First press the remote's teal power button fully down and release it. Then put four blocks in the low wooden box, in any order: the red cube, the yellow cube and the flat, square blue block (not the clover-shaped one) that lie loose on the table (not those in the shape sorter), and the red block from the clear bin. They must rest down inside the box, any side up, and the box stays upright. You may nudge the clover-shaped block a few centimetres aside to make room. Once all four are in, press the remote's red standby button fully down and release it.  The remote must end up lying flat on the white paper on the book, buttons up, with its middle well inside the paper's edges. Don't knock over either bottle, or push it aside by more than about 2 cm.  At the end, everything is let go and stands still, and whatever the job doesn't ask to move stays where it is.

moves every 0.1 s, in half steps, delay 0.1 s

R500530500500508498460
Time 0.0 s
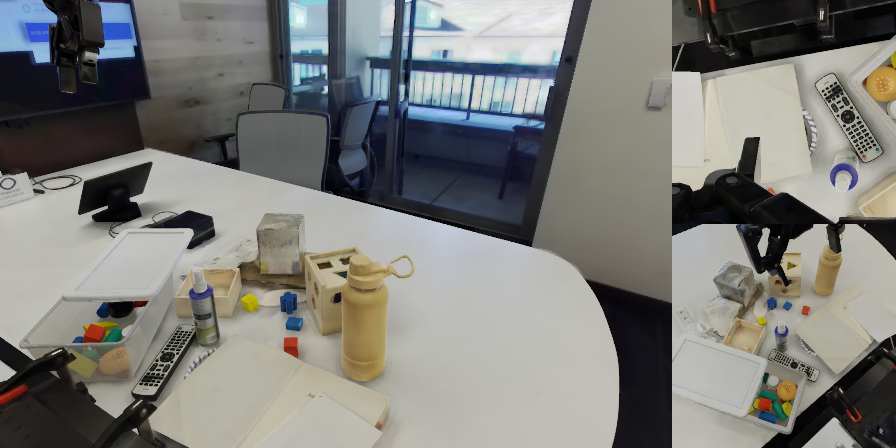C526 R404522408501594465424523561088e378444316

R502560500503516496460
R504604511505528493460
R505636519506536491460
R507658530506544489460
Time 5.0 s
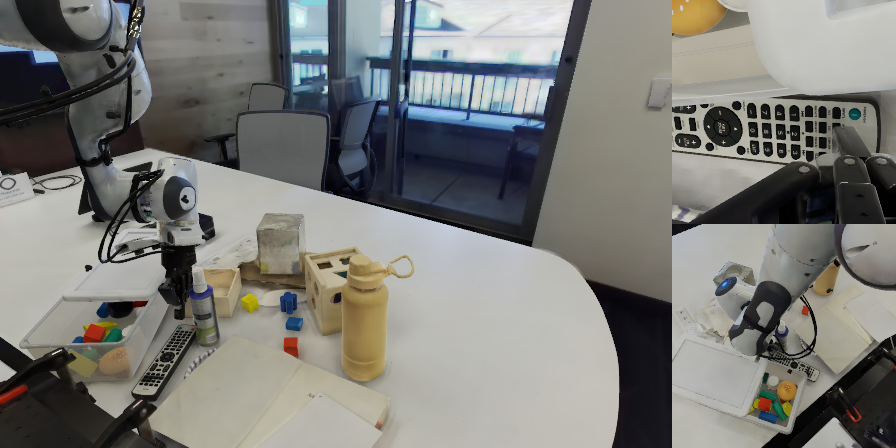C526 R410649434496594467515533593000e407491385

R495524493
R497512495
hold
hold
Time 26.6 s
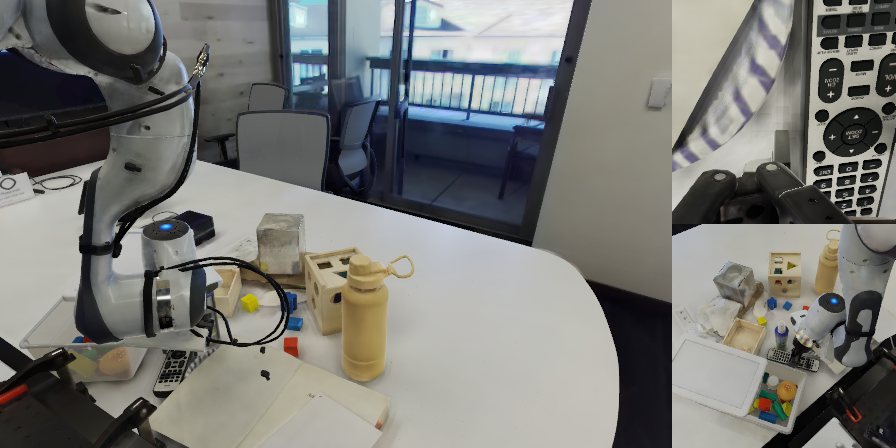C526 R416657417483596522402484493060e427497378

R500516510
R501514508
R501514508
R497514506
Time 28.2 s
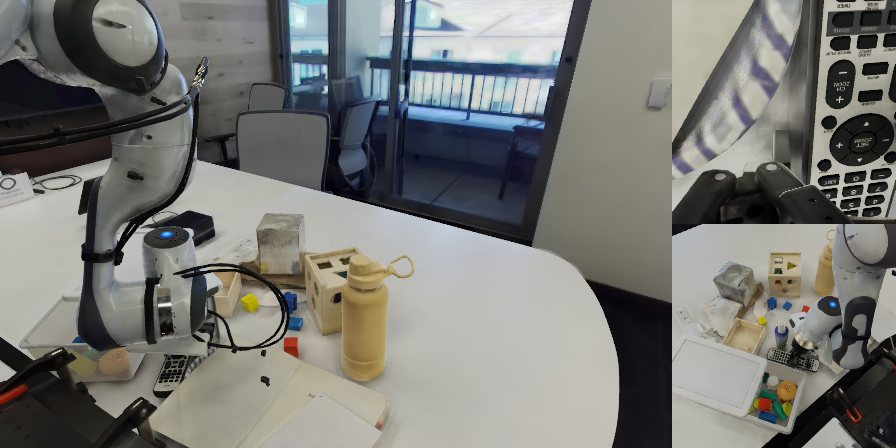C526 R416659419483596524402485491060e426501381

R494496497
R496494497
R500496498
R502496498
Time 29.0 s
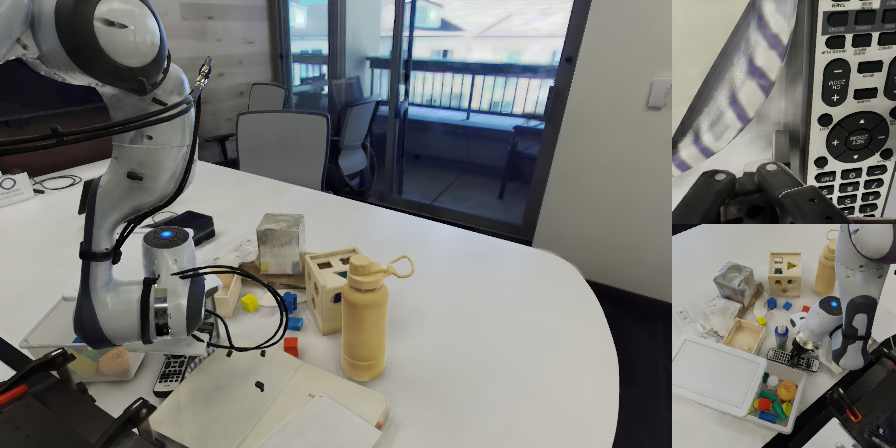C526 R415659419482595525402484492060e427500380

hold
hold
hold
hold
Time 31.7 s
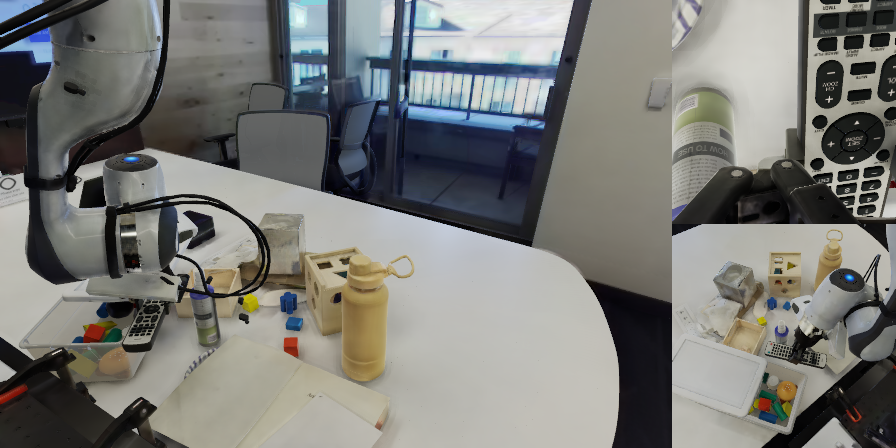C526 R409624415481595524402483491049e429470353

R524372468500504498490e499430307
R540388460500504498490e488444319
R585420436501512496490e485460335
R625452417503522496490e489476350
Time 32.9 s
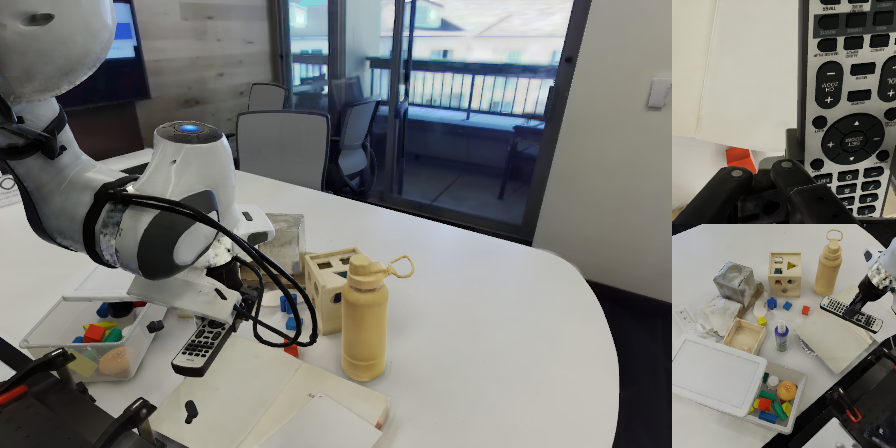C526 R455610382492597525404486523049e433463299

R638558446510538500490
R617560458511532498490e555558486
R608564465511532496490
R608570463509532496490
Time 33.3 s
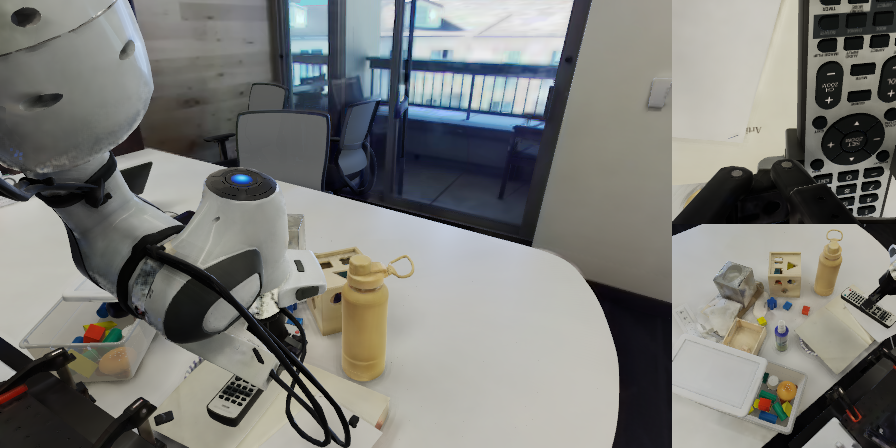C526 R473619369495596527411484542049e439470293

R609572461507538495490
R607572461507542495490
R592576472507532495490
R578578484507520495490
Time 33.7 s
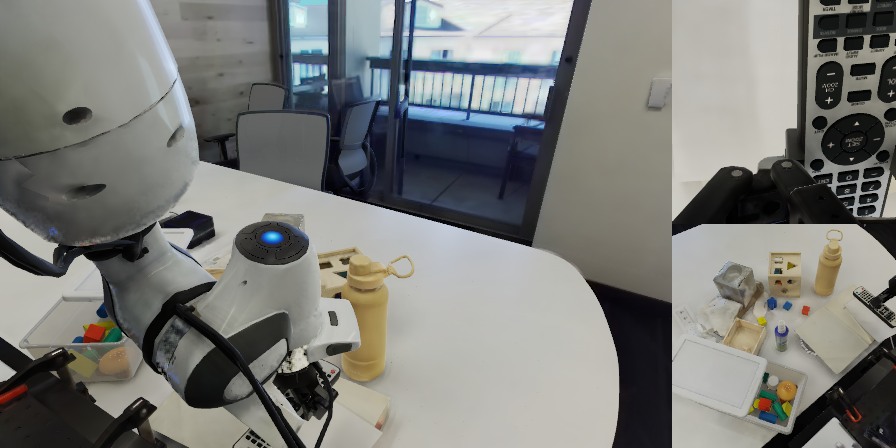C526 R486630359500596527419484556049e446478294

R557576498507512495490
R543572510507508495490
R521562518507504493490
R506552521507504493490
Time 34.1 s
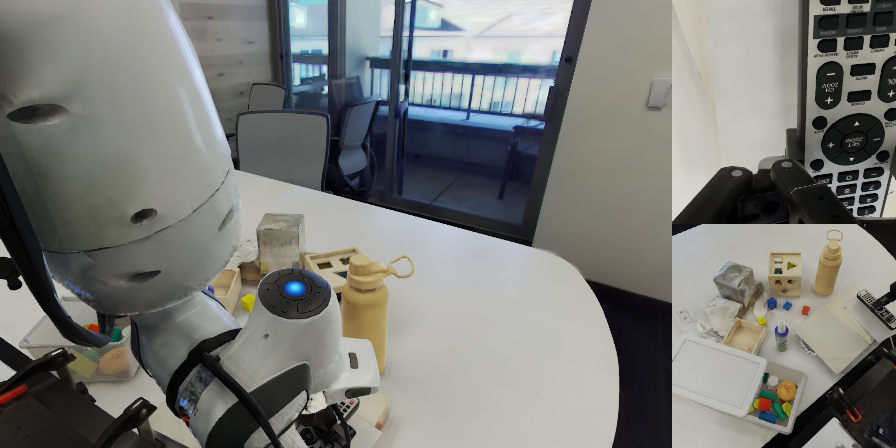C526 R491641356501596528422484560049e452486295

R504532521505504493490
R509514518505504495490
R518502513505504495490
R519498509505504495490
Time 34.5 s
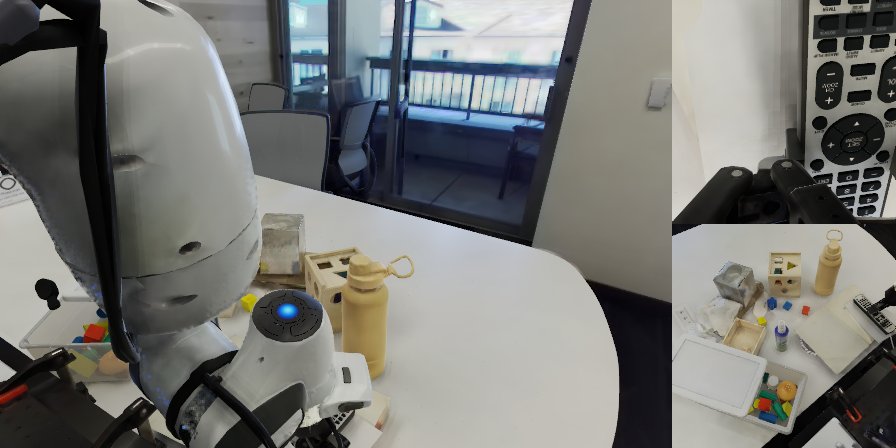C526 R490646357502596528422483560049e456491299

R519498509505504495490
R517498509505504495490
R513500508505502497490
R509500506
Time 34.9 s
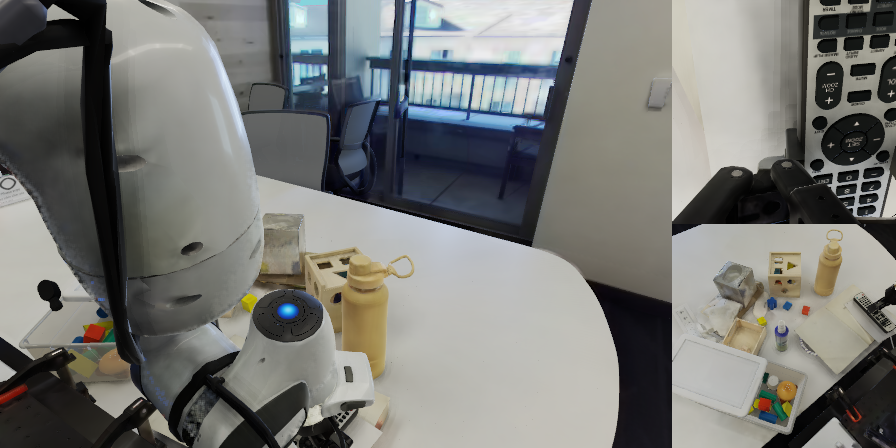C526 R491646358503596529422484561049e456491299

R505502505
R503500505e501500504
Re501498506
hold
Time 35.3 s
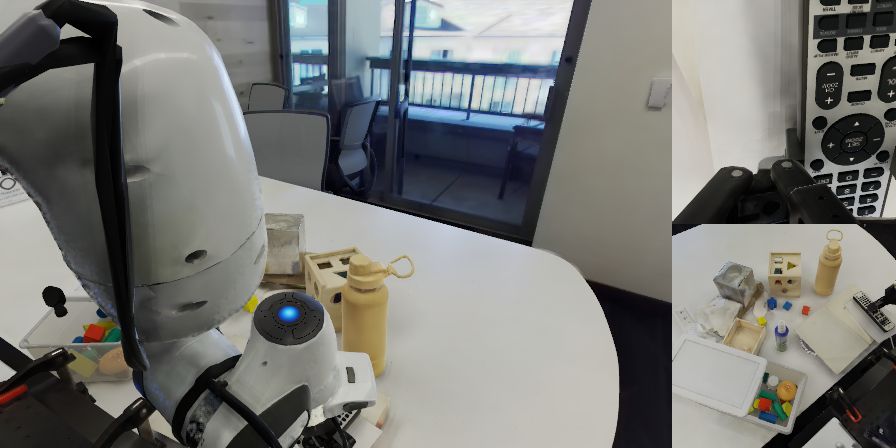C526 R492646358504595530422484561049e456492299

R496498501
R492498501
R492498501
R492498499
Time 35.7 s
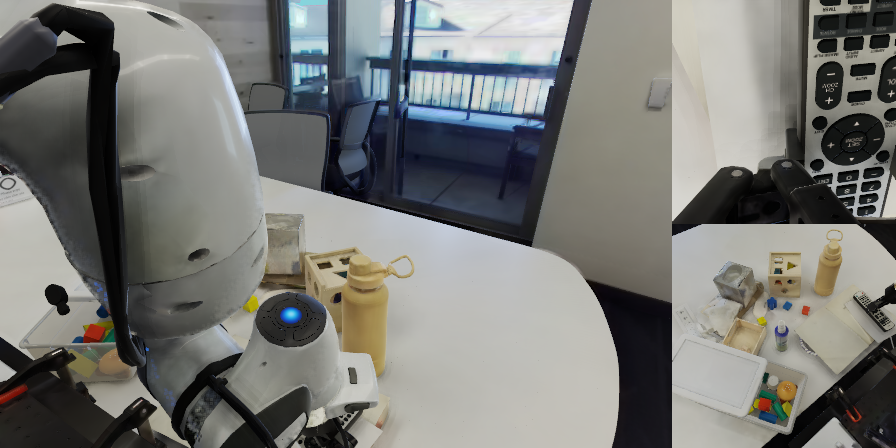C526 R493646358504595531423484561049e456492299

R492498499
R494498499
R494498499
R494498497
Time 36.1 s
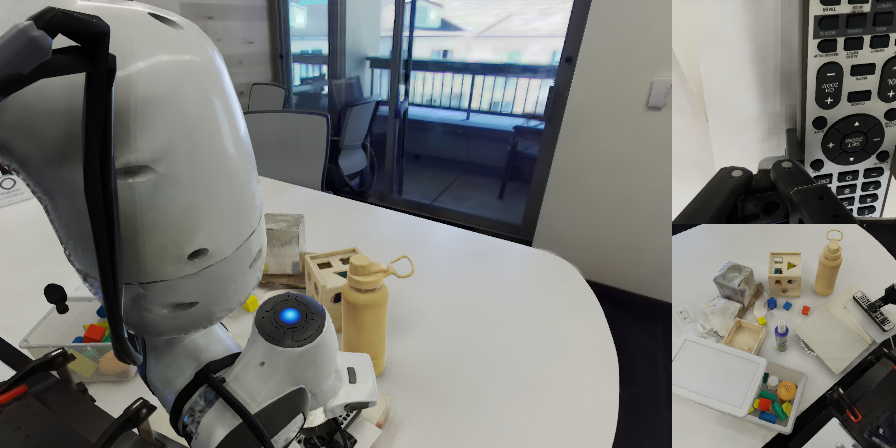C526 R493646359504595531422484561049e456492299

R496498497
hold
R503498496
R505498497
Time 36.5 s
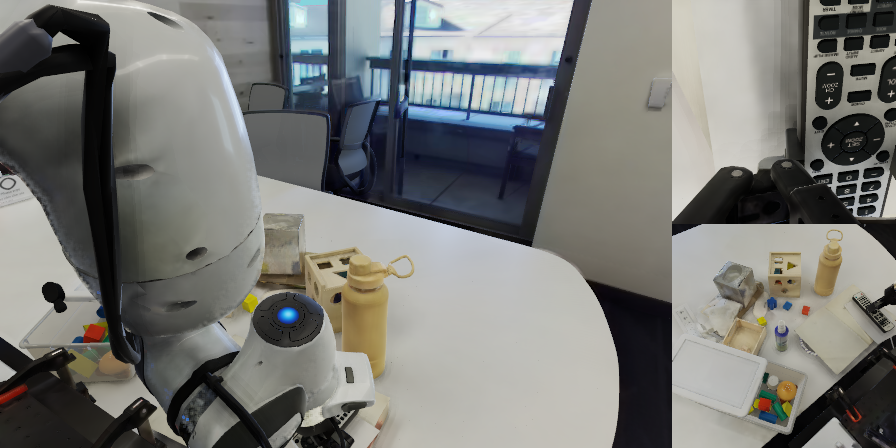C526 R492646359504595531422483561049e456491300

R505498497
R505498497498502500516
R505498497498502500516
R503498496498502500516
R503500496498500500509
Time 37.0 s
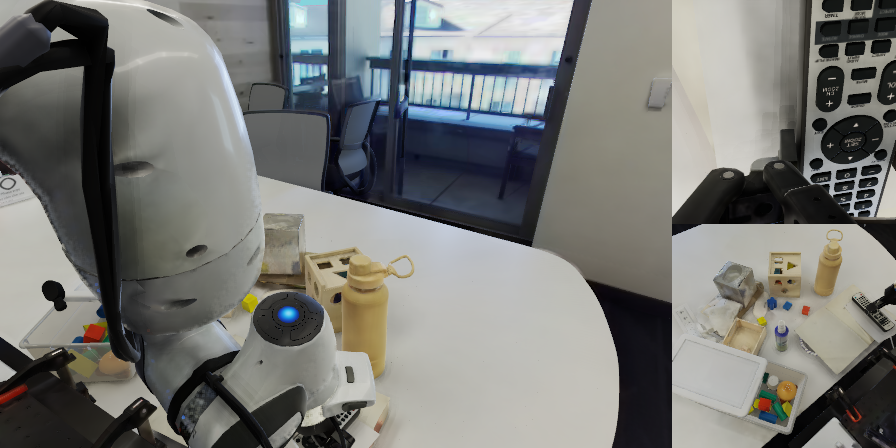C526 R492646359504595531422483561059e456491300

hold
hold
R498502498
R498502500
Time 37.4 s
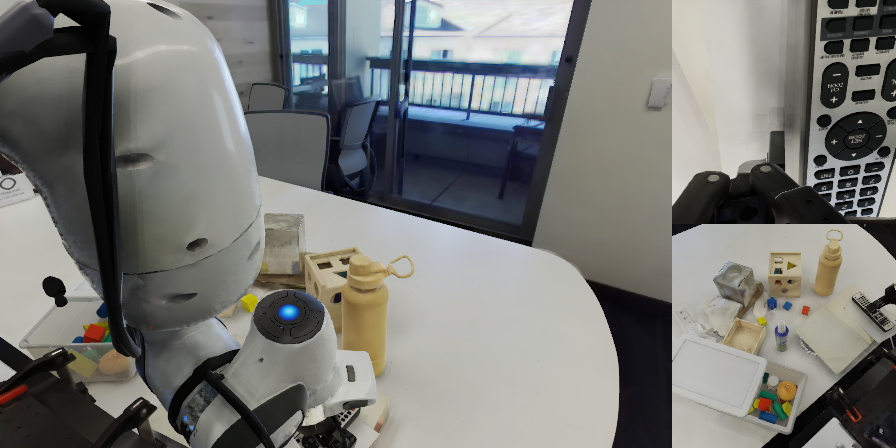C526 R492646358504595530422484561064e456491300

hold
hold
hold
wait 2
R496470501
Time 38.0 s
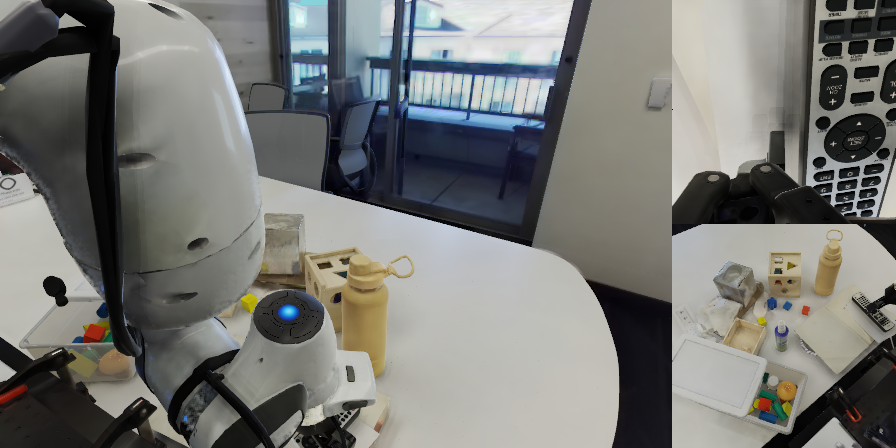C526 R492646358504595530422484561064e456490300

R491440504
R514422523487498502500
R538412537477496502500
R555422565463496503500
R563436589455494504500
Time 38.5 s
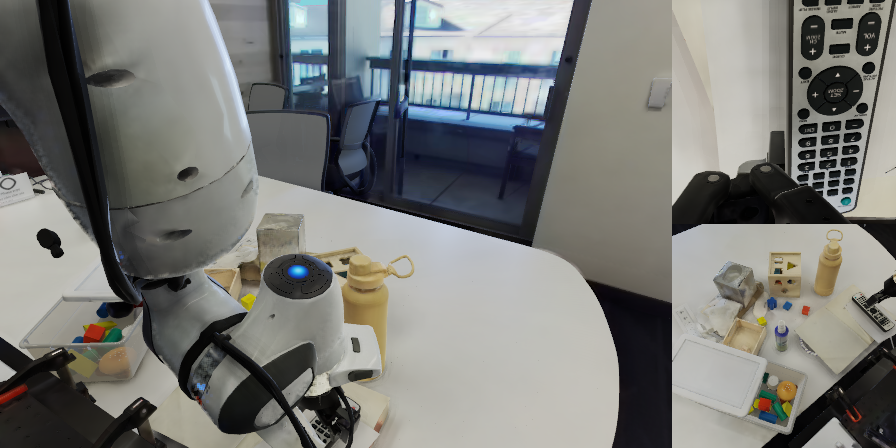C526 R494638362502597524422487561064e452484303

R549456598457494502500
R533474599465494502500
R519492564479498502500
R514504525489500502500
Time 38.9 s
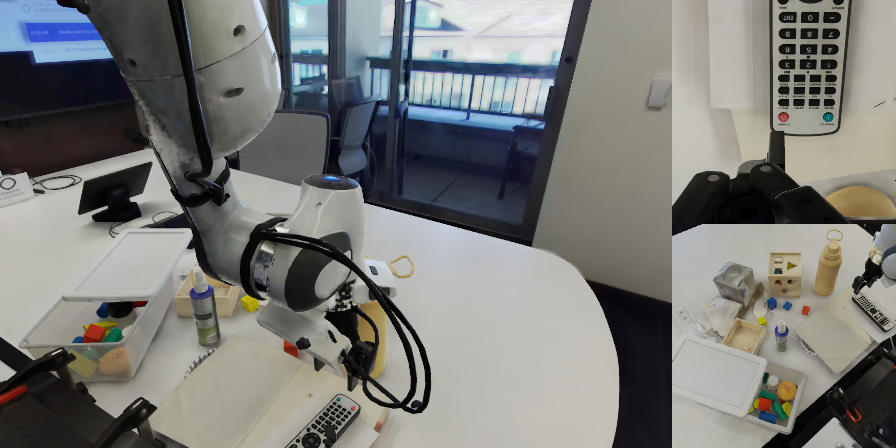C526 R500629376501600503419499559064e449477319

R515512497
R515514484
R512514490
R509512497
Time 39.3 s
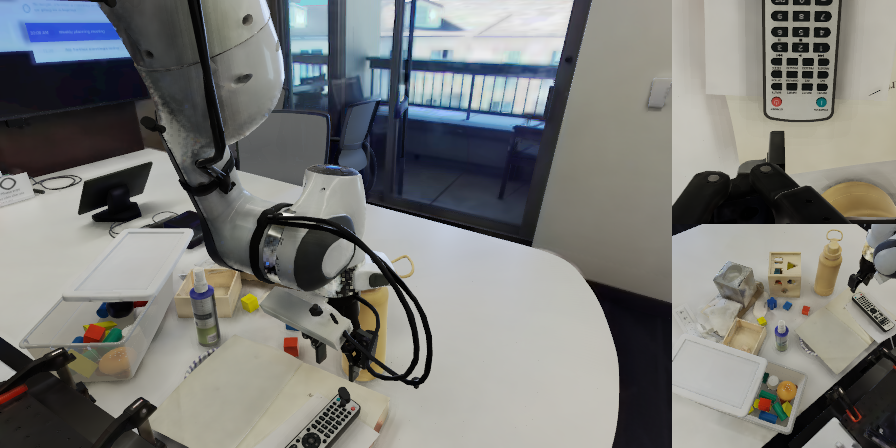C526 R500629378501600499420502560064e449477323

R508510503
R506508503
R504506503
R500504502
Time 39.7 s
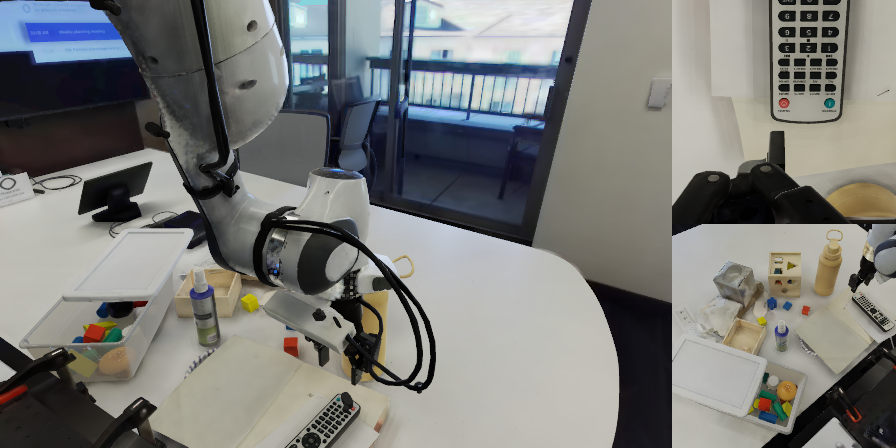C526 R501630377501600499420502560064e450478322

hold
R497498504
R497496504
R498496502
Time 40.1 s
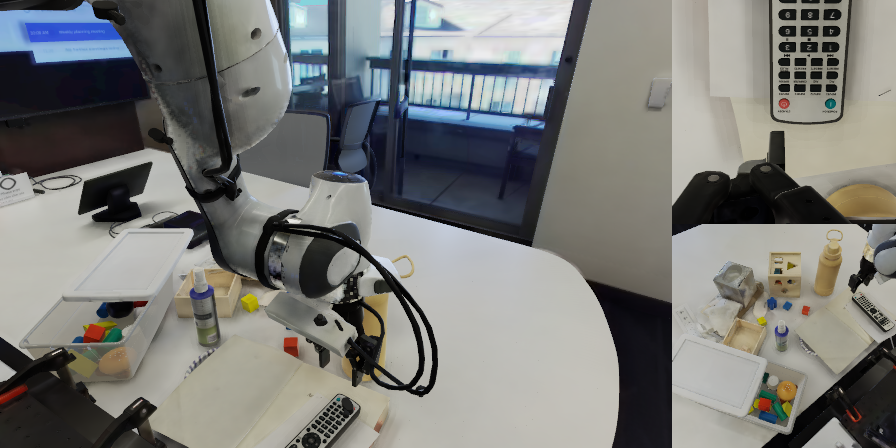C526 R501631377500600499420501560064e450479322

hold
hold
hold
R502498498500502500460
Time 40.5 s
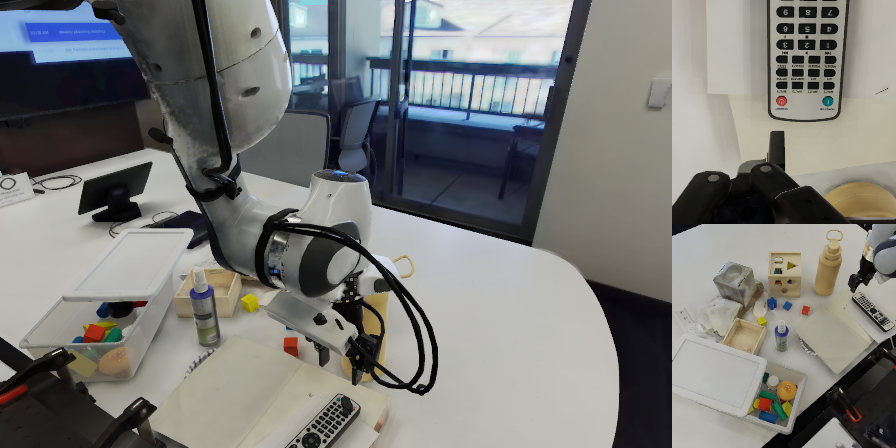C526 R501631378500600500420500560064e450479322

R506498501500502500460
R506506501500502500460
R506514501500500500460
R506526503500500500460
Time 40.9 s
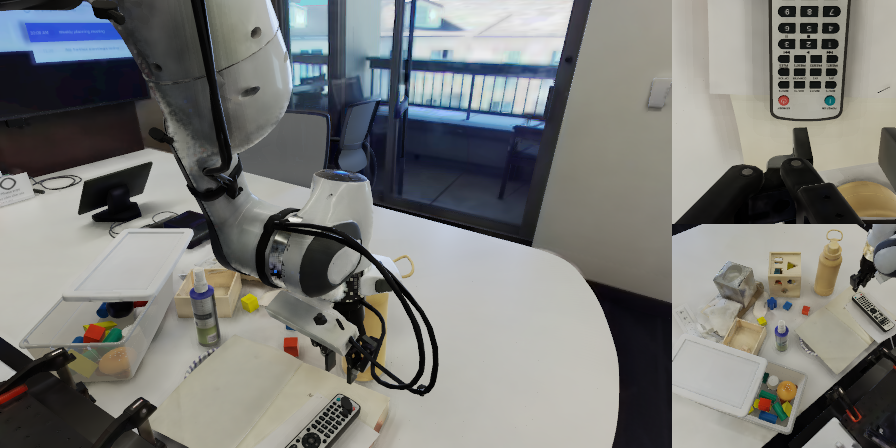C526 R502631378500600500420500560041e450479322

R506536503500500500469
R508544501500500500478
R510548500500500498488
R514548503
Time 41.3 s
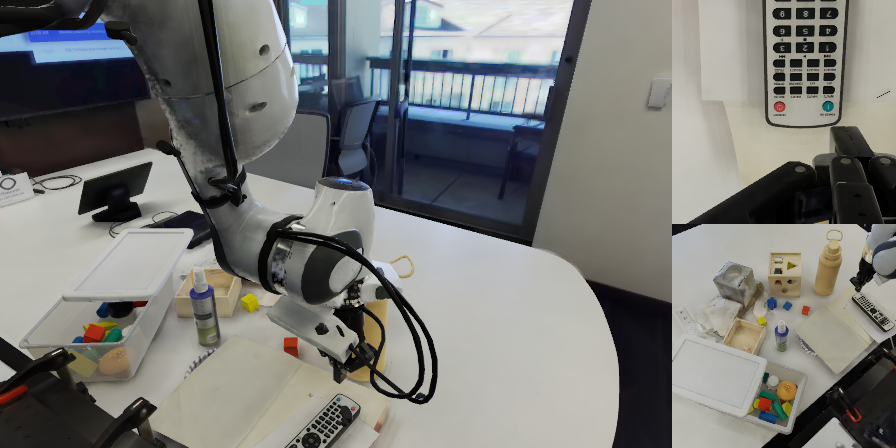C526 R501634378498600500421498561001e452482322

R515548505
R511542506499496494500
R505536505499496494500
R505530505501496492500
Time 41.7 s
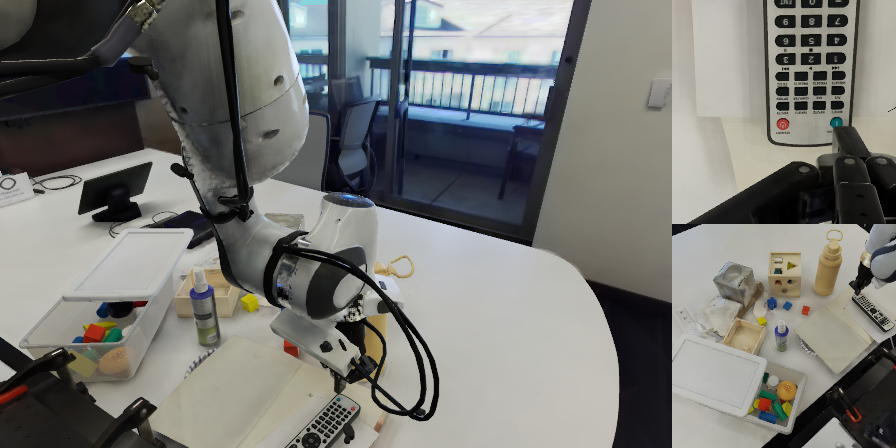C526 R501639377497600500421498561000e454485322

R509524506501498492500
R511520506501498492500
R513520506501500492500
R513520506501500492500
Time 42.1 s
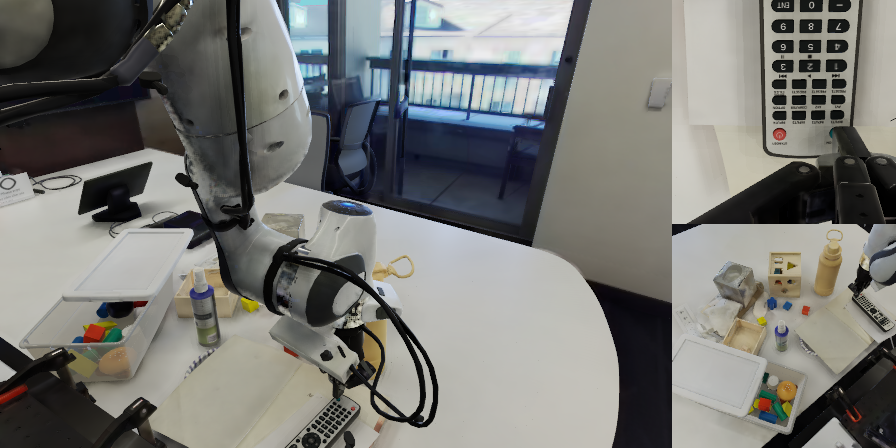C526 R501642377496600500420497560000e455487323

R511520506501500492500
R511520506499500492500
R511520506499498492500
R511520506499500492500
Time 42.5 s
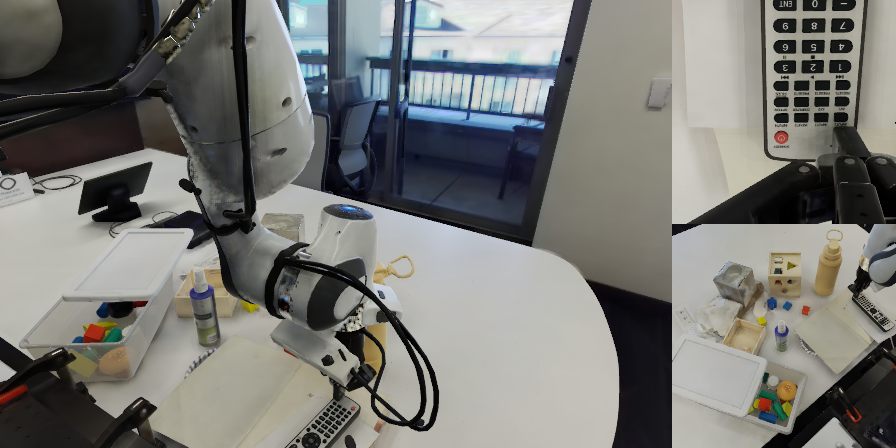C526 R501643377496600499420497560000e456489323

R511518506501500492500
R509516506501500492500
R509516506501500492500
R509514506501500492500
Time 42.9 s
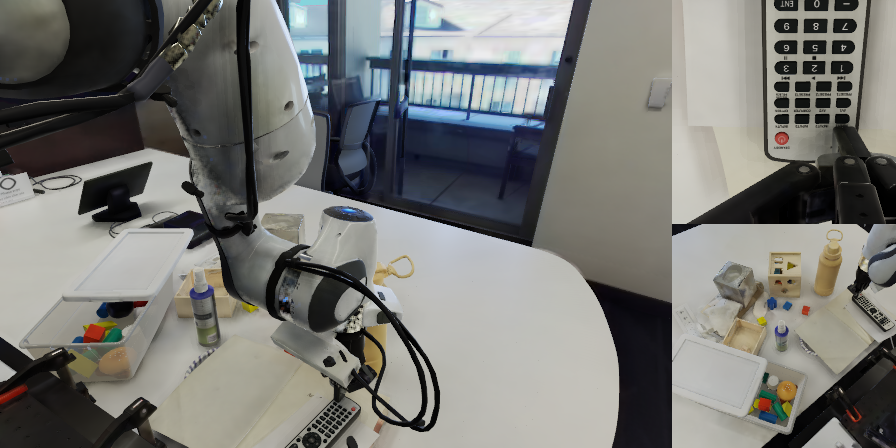C526 R501644377496600499420498560000e456489324

R509514506501500492500
R509514506501500492500
R505514505501502494500
R504512503
R502512502
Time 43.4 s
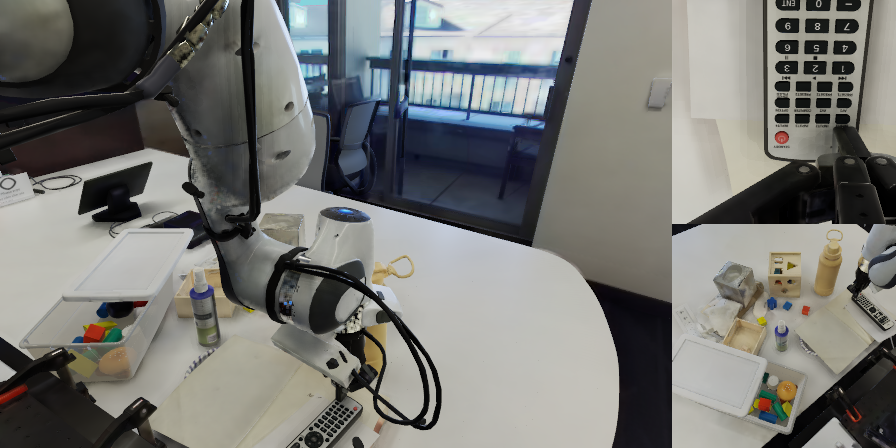C526 R502644378499600500419499559000e456489324

R502512502
R493486503
R487460504
R471450527501518496500
R455442549503532496500
R434440585505552495500
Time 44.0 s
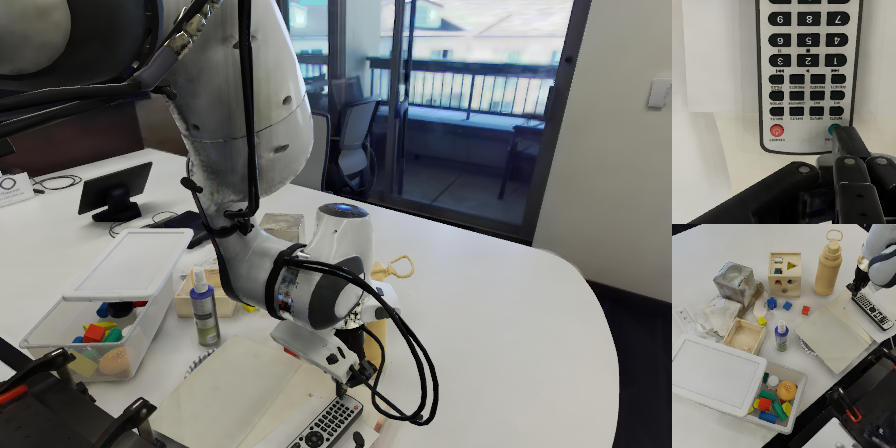C526 R501642380500600501422499562000e455488326

R420442614507566495500
R416448629507576495500
R419454634507582495500
R427462633507584493500
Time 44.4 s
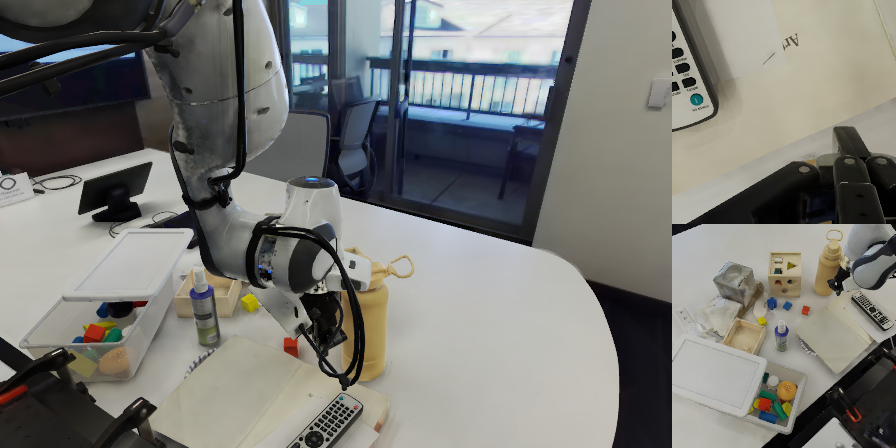C526 R492637398503600505444497583000e450484337

R435470633507586493500
R443478632507586493500
R451486637507586493500
R455494626507578493500
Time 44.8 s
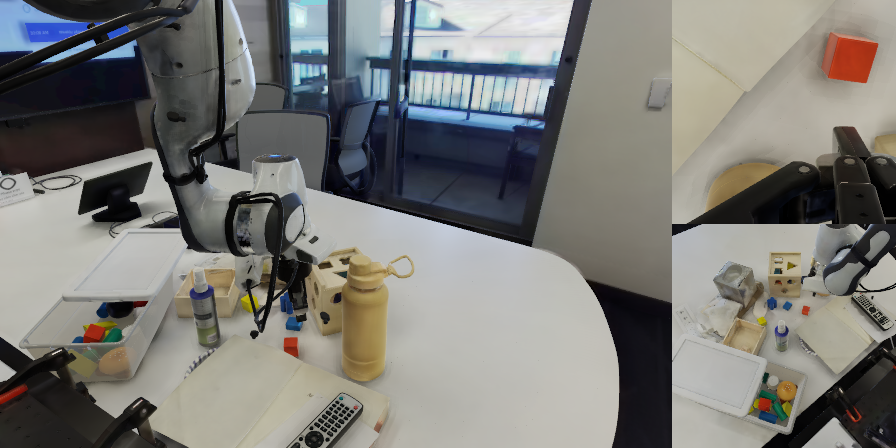C526 R481635418507600507478495597000e442482352

R457504614507570493500
R457516582505558495500
R459526556505548497500
R477522526502532500500
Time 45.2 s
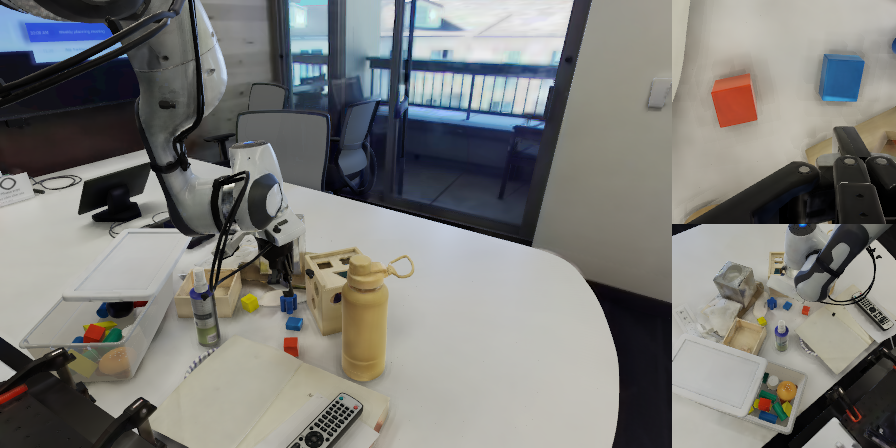C526 R472634438514599507515491599000e430484367

R492516509502520500500
R504508499502512500500e490506512
R509502496502510500500e493502507
R505500497502508500500
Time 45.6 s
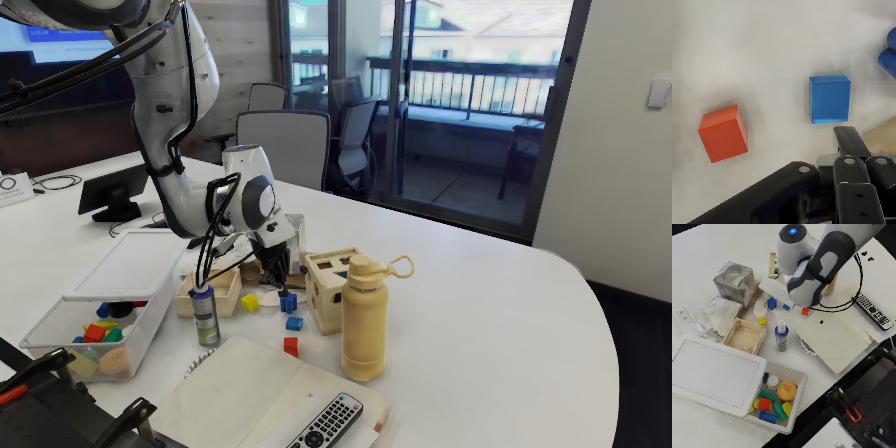C526 R470636440515599506523490597000e427485371

hold
R496500499
R496502497
R496502497
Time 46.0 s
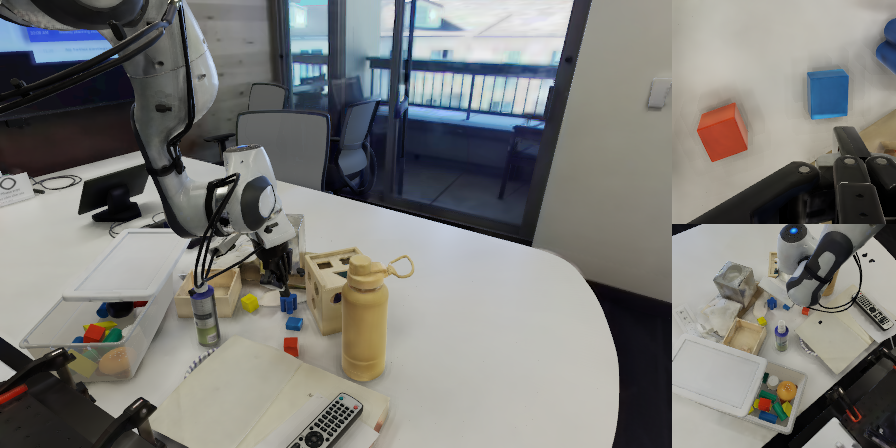C526 R470636441515599507526489596000e427486372

R497502495
R497500495
R499500496
hold
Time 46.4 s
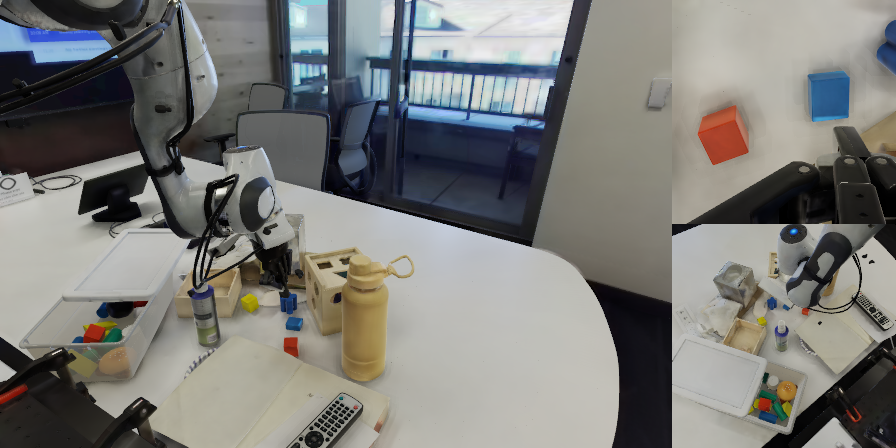C526 R470637441515599507527489596000e426486372

hold
hold
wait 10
R507510507500494500540
R516522515500488500540
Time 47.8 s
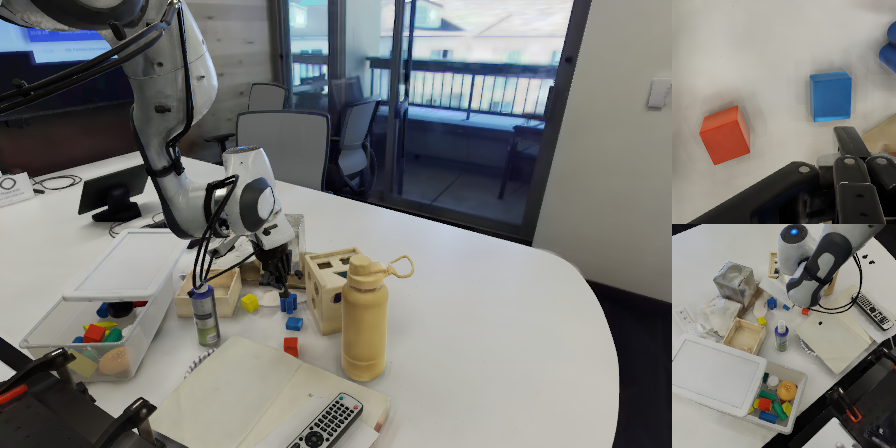C526 R470637440515599507526490596001e427486372

R521536520500486500540
R526550525500486502532
R524562525500490502523
R522570526502494502514
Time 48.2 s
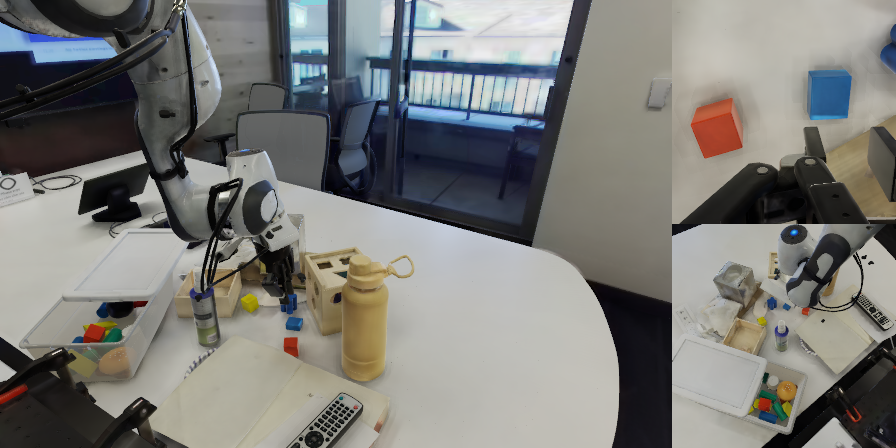C526 R472639441515599507520490598035e428488373

R518572524
R516572525
R516570525
R518568524
